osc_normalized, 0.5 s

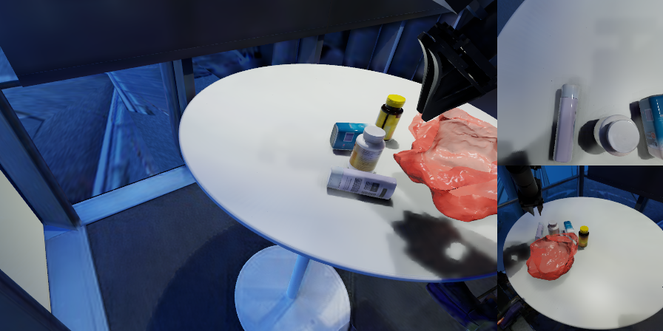R 461 69 174, 37 39 -84, 76 -65 3, 23. Camera 280 522 371, 65 -42 -64, -52 -86 4

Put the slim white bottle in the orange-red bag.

[-0.043, 0.151, -0.250, -0.251, 0.015, -0.116, -0.14]
